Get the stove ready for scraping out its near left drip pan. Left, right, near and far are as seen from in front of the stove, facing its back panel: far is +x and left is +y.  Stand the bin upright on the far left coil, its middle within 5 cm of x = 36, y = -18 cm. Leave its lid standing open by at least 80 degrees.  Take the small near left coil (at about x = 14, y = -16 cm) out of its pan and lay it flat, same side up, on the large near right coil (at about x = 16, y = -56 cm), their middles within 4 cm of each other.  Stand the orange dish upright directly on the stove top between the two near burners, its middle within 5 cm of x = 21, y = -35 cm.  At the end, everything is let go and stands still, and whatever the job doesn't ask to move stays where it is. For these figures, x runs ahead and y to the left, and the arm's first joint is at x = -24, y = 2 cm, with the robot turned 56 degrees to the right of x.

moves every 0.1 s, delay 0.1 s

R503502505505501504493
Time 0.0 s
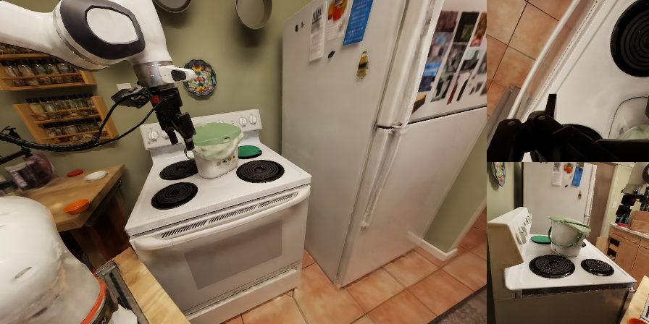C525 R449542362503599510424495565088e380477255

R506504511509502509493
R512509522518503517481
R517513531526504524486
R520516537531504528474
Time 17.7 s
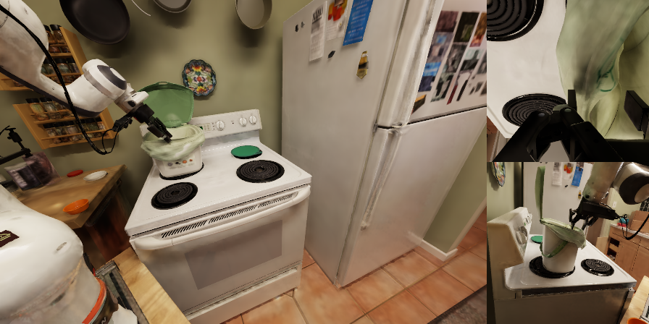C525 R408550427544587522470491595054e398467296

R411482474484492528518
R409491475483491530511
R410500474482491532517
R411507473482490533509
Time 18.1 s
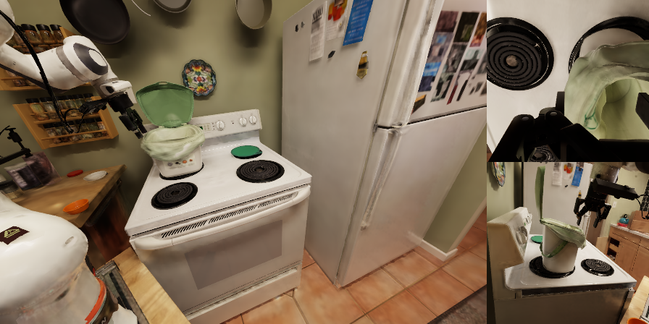C525 R381541417517598511467495594074e396467293

R417522469481490535512
R423534466481490536500
R437550463481490536505
R449562460482491535500
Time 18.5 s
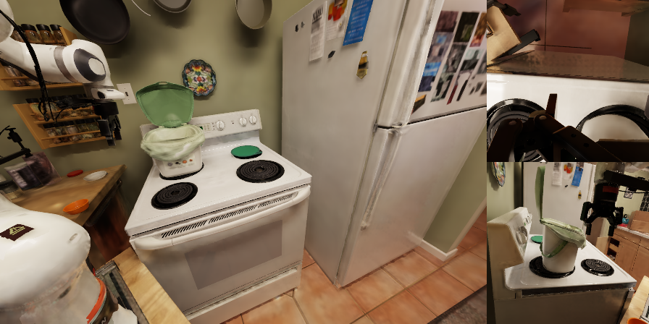C525 R356547405483598493461499592087e397467294

R459569460484492532500
R463572462487494531500
R464569467490495525500
R463566471493496520500
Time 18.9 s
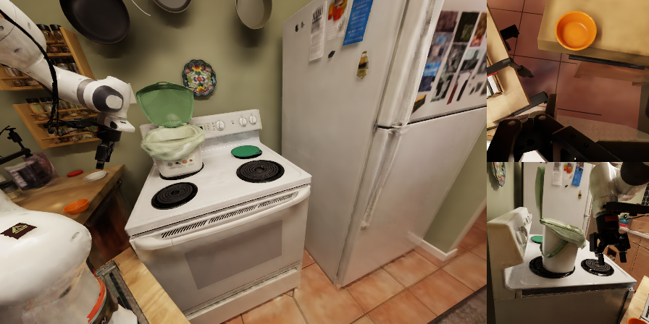C525 R344567392455585474454503589088e398468299

R463559478496498513500
R462554483499499508500
R467542489500499505500
R471532493501499504500
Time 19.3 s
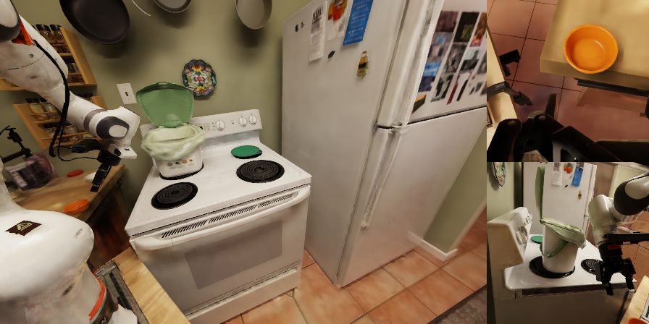C525 R336585383446578468452502588088e399469306

R480518499501500503500
R487509503501500503500
R491503505502500503500
R492501505502500503500
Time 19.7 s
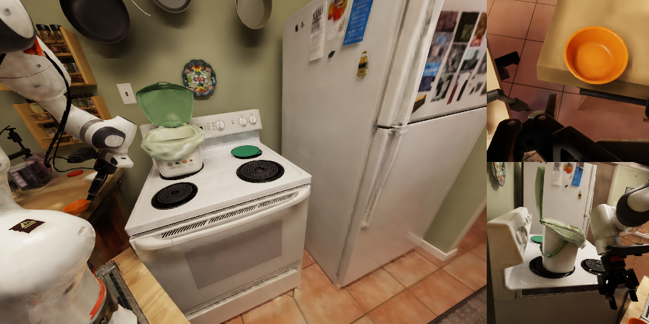C525 R332591381446578467451503587088e398470310

R492501505502500503500
R492501504501500503500
R493502503
R495502503
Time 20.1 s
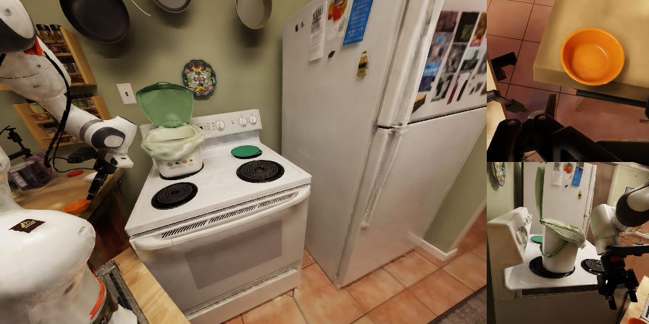C525 R331590381445577468451501587088e398470310

R497501502
R498500502
R499499503
R499498503
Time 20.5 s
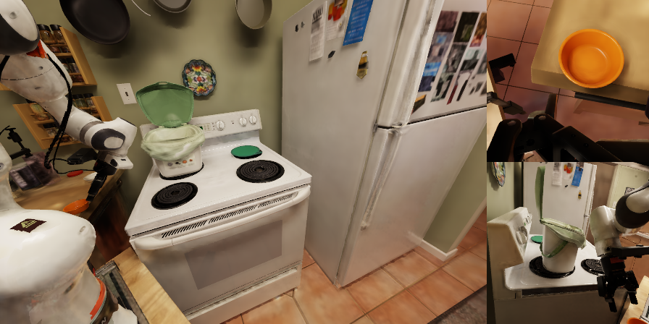C525 R330591381444577468451500587088e398470311

R500498502
hold
hold
hold
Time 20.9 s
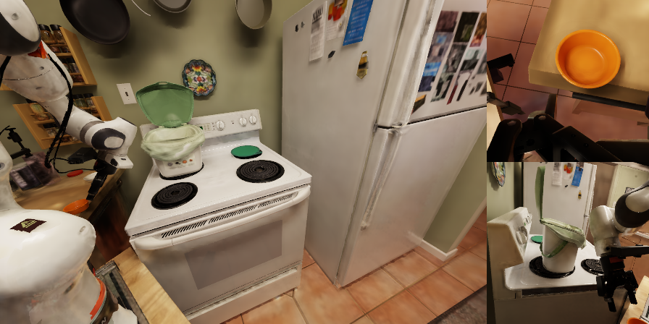C525 R330591382444576469451500587088e398470311

hold
R497505496
R493511492
R487519486
R483526482
R481525480
R480520480
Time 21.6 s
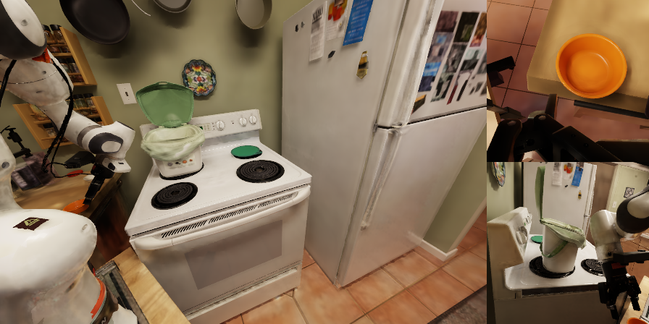C525 R326595379443576468451501587088e398471313

R480512482
R481506485
R483503487
R485502488
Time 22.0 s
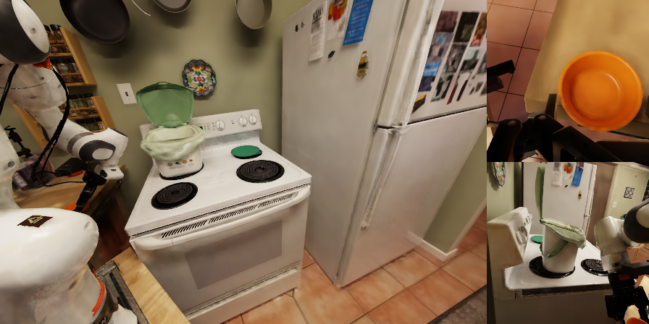C525 R319599375443576467450500587088e396472315

R491502491
R496502493
R500502496501502498500
R502502497500502498500
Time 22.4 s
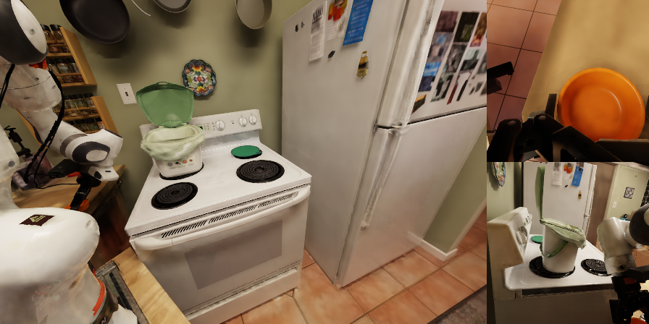C525 R316598373443575467449500586088e395472314

R502502496500502498500
R502502496
R501502496
R501500497
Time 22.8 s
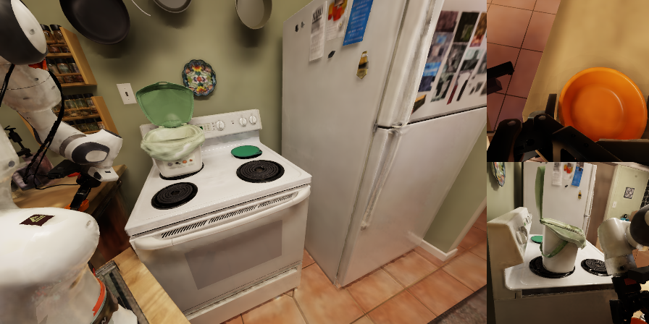C525 R316599373444576468450500587088e395472314

R502499499
R503498500
R503497501
R503497501
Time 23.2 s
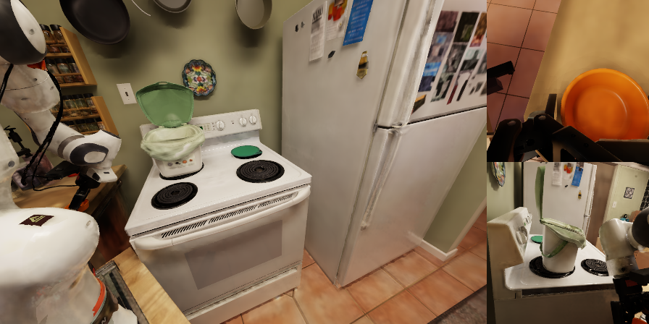C525 R316600372444576468451501587088e395472314

R501498500
R500498499
R500499498
hold
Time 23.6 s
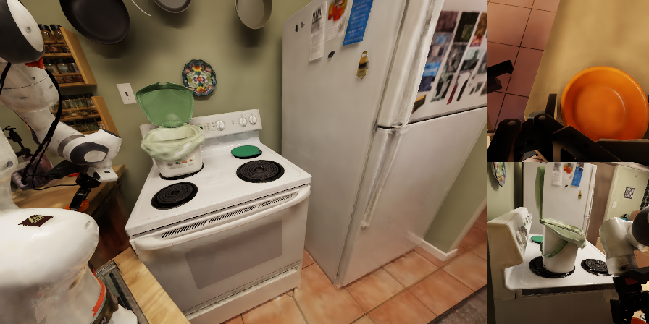C525 R316599372444577469451500587088e395471313

hold
hold
hold
R499500500500500500460
R499500500500500500460
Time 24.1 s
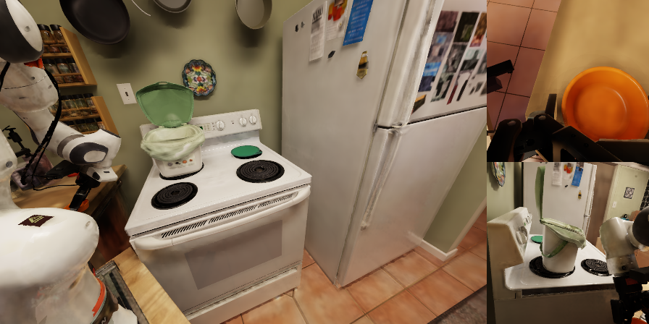C525 R316599372444577469451500587086e395471313

R499500500500500500460
R499500500500500500460
R499500500500500500460
R500500500500500500460
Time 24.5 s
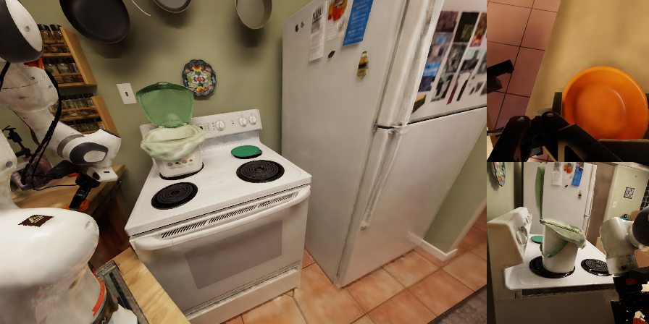C525 R316599372444577469451500587078e395471313

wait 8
R502491501
R505483503
R517467506
R529454509
R554458511500502500490
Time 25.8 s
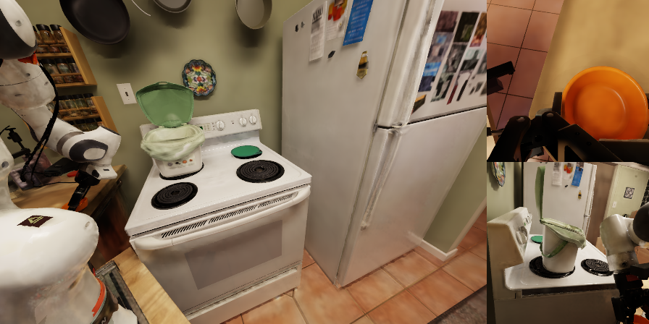C525 R318595372444576468451500587078e396470310

R575467511501504499490
R592482508501504498490
R600493503501503498490
R601498503501503498490
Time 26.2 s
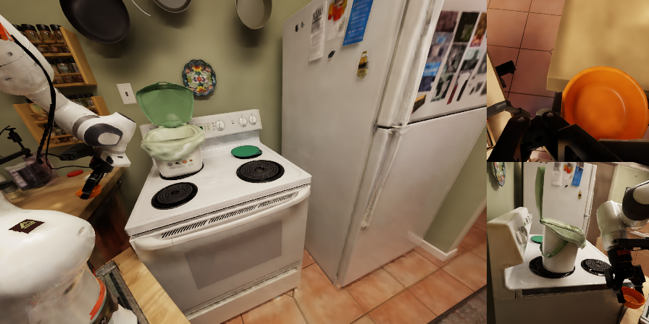C525 R337585377441576472457500590078e398468299

R599500504501503498490
R597500509501502499490
R596501512501502499490
R594502518500502499490
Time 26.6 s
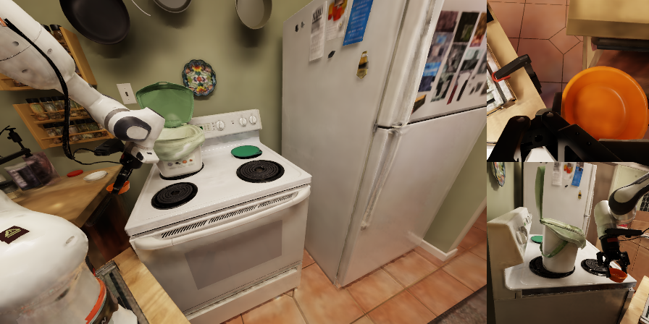C525 R366584380439576477464500593078e401467296

R593502524500501499490
R592503530499501499490
R593506534499501500490
R594509536498501500490
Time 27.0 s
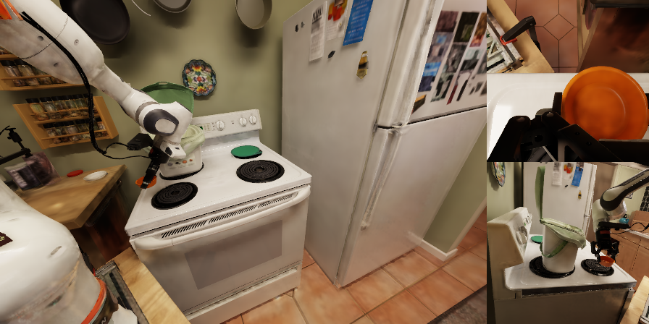C525 R392582386439577482470498595078e406467299

R595511537498501501490
R595513538497500501490
R596514539497500500490
R593518546497499500490
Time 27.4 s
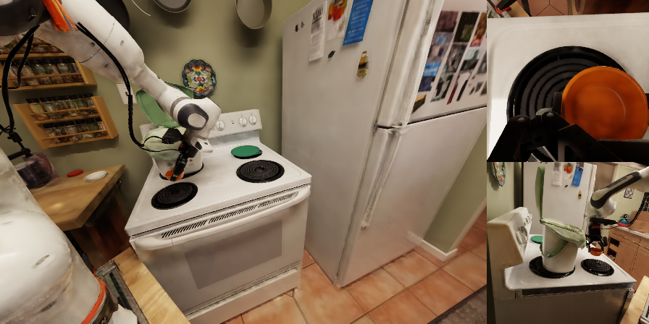C525 R415582394438577486476497597078e414470309

R589521552497498500490
R579527555497497500490
R571532556497496500490
R555541545497495500490
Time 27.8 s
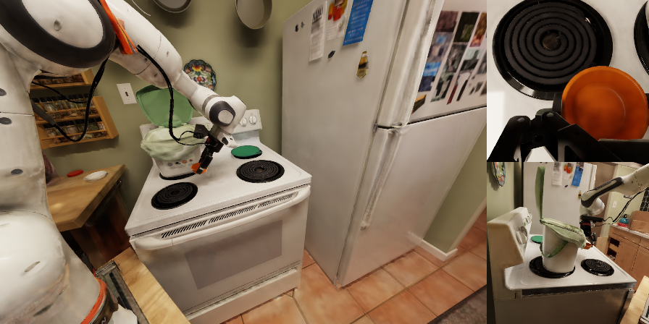C525 R440584410437577489480497598078e427479324

R543548533496495499490
R530547518496495499490
R521541508497495499490
R516529502497495498490
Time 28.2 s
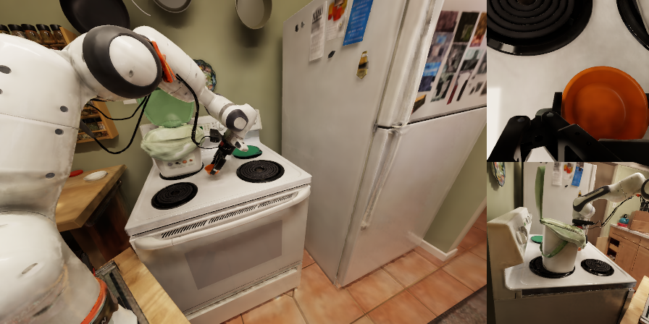C525 R449593420436576488479498598078e436490335

R514519499498495498490
R513513498498496497490
R512511497498496497490
R511512496498496498490
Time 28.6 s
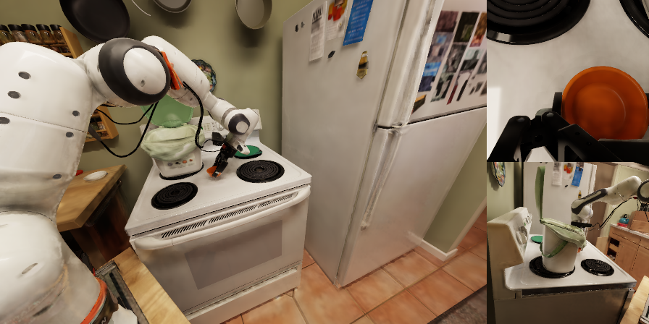C525 R450596421436575488479498598078e437493338

R510512495498496498490
R509512496498497498514
R507509498499498499510
R504506499500498500510
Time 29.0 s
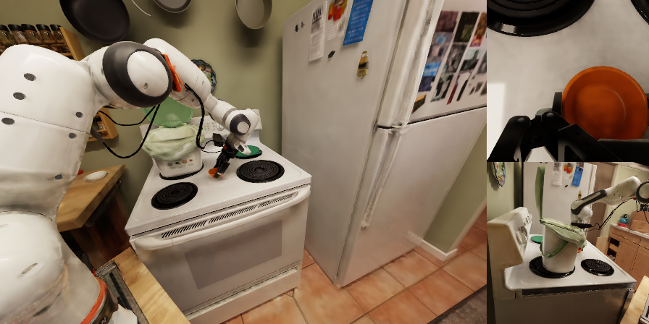C525 R452598420437576485477500597080e438494339

R502502500500499500505
hold
hold
R499498500
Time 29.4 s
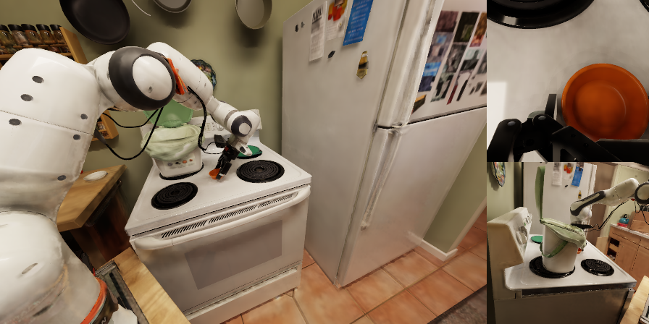C525 R453600420437576484475500597088e439496339

R498499499
R498499499
R498499499
hold
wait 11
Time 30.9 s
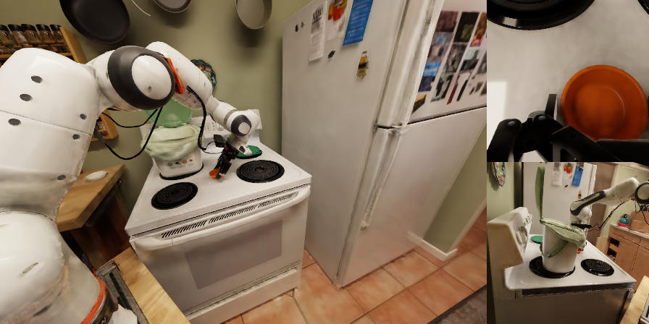C525 R453599420438576484475500597088e438495339

hold
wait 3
R502491502
R503481502
R503463500501500498500
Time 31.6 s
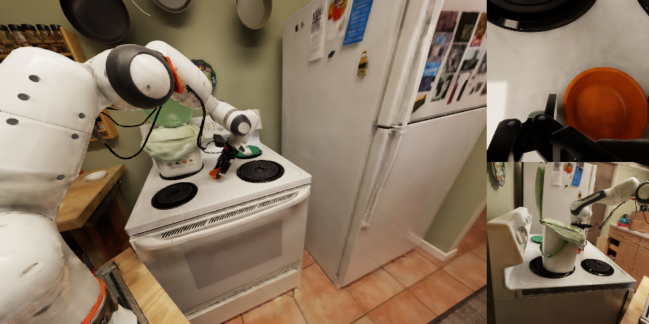C525 R453598420438577484475500597088e438494339

R501449497
R486456479503498490500
R472469461505497482500
R456486444506497476494
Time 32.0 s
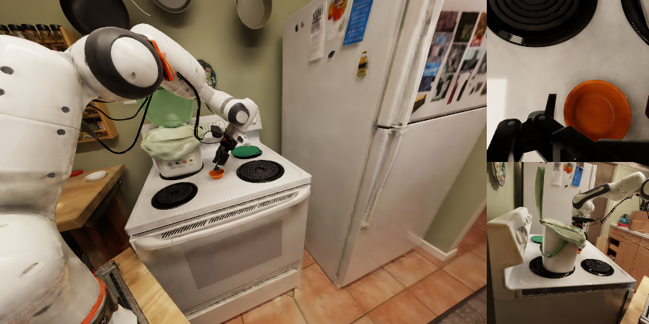C525 R453587419441580486475499597088e434488333

R445497433507496472494
R440502425508496471493
R438508416508497471500
R438514411507497472500
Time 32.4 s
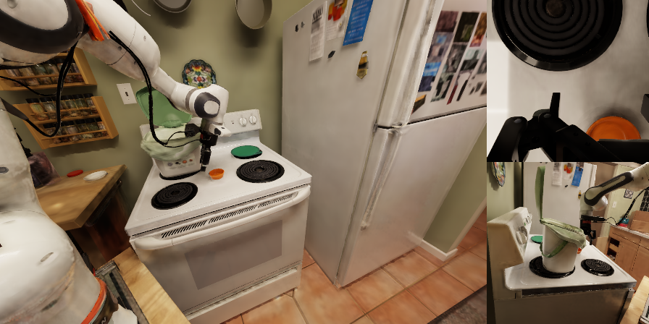C525 R442582410462592490472498596082e419473317

R441517410507497472500
R453525425507497475500
R466527444508498478500
R483526467507499485500
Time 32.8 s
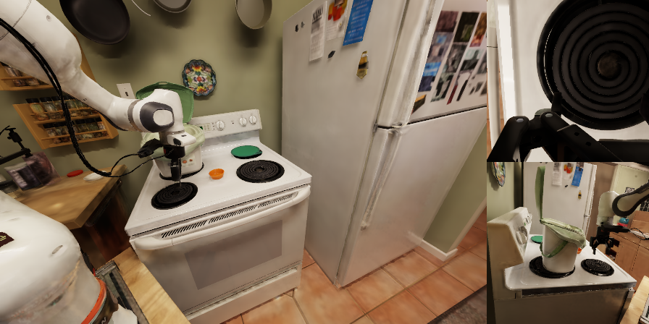C525 R422588384489599495468501595079e401466287

R495524485505499491500
R502514498503499495500
R504506506502500497500
R504501510
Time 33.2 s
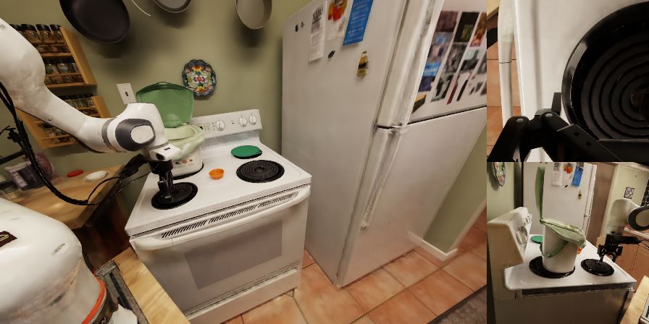C525 R418596375498600499468501595079e396467278

R503499511
R503498511
R503499510
R502499509
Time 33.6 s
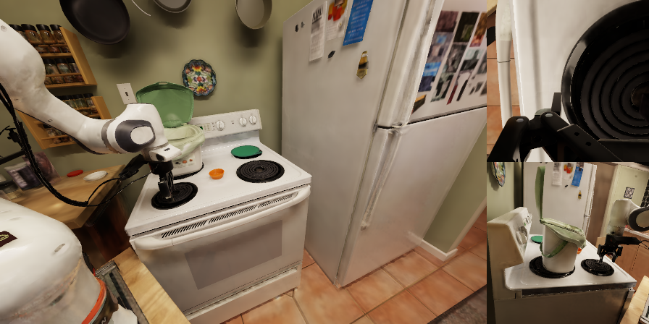C525 R418596376499600500468500595079e396467278

R502499508
R502500506
R502500504
R501501502
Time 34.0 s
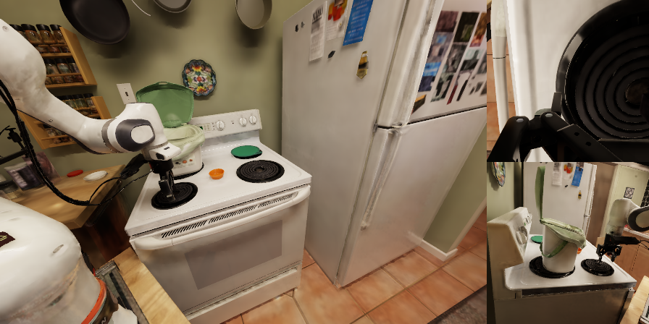C525 R419595378500600501467500595079e396467279

hold
hold
hold
hold
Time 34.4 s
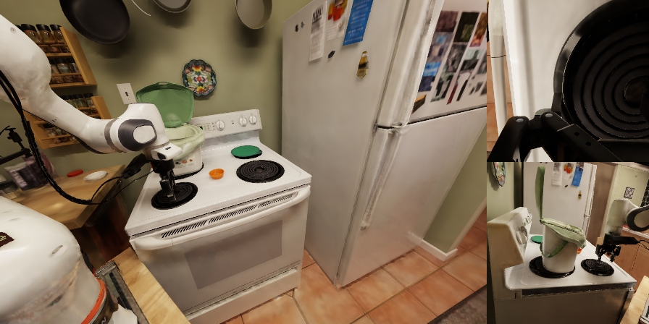C525 R419596378500600500468500595079e396467280

hold
R499504500
R498509502
R498514502
R499518501
R500515500
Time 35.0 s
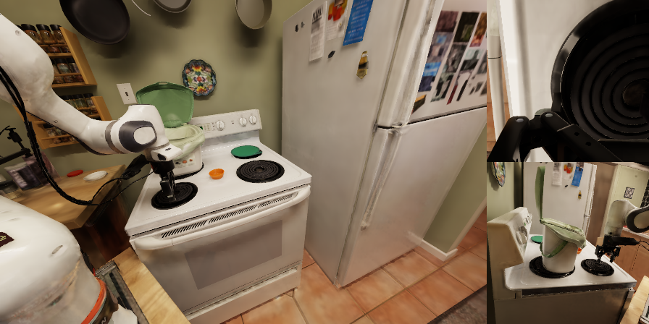C525 R419597379500600500467500594079e397467281

R500511499
R501506498
R501503498
R501502498
